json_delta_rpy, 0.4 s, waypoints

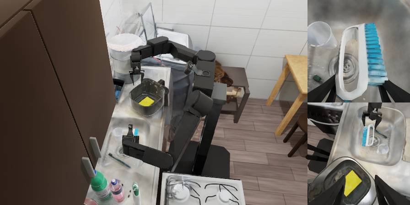R 537 9 431, -19 56 -81, 95 32 0, 49. L 513 285 159, 14 -59 -80, -98 -21 -1, 63. Base. Camera 155 1113 1470, 16 -67 -73, -97 -24 0

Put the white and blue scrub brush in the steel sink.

{"right": {"position": {"x": 0.5, "y": 0.3, "z": 1.9}, "rotation": {"roll": 0.2, "pitch": -0.2, "yaw": 0.1}, "grip": 0.50}, "left": {"position": {"x": 1.4, "y": 1.4, "z": -55.1}, "rotation": {"roll": 0.1, "pitch": 0.1, "yaw": -0.2}, "grip": 0.22}}
